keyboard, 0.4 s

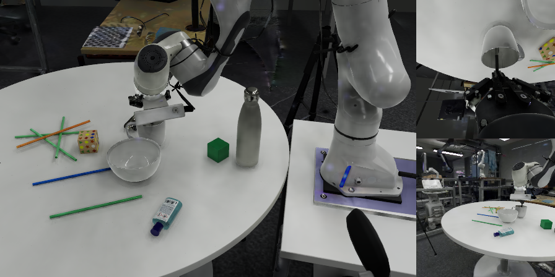R -185 648 1112, -16 75 64, -96 3 -27, 7. Camera 775, 0 57 82, 100 0 0

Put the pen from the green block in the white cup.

> d1 s1 x7
